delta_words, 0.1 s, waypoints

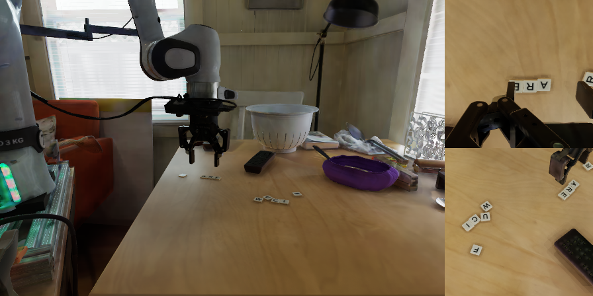R -51 241 731, -1 100 -1, -95 -1 31, 69. Camera 291, 0 26 96, 100 1 0

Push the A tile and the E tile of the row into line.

R right 11 down 13 away 5 tipaway 1 ccw 2 open 1
